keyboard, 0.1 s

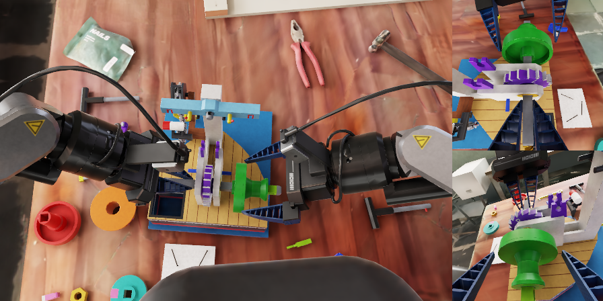R 44 629 181, -88 48 -4, 7 23 97, 100. L -74 632 188, 71 70 -6, -8 0 -100, 14. Camera 775, 0 93 37, 100 0 0

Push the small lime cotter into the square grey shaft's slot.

R> d16 f7 s7 i2 q2 l2 x3 L> x14
